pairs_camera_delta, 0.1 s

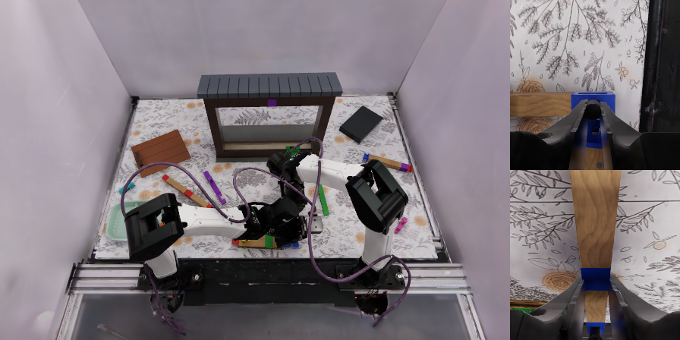R 123 143 990, 1 52 86, 100 -6 2, 20. L 129 213 916, 73 32 61, 5 86 -51, 12. Camera 949, -2 -51 -86

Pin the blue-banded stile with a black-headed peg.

R: position x=+0 y=+0 z=+0 rotation rx=+0.1 ry=-0.1 rz=+0.1 grip=-20 | L: position x=+0 y=-3 z=-6 rotation rx=+0.1 ry=+0.1 rz=-0.1 grip=-12
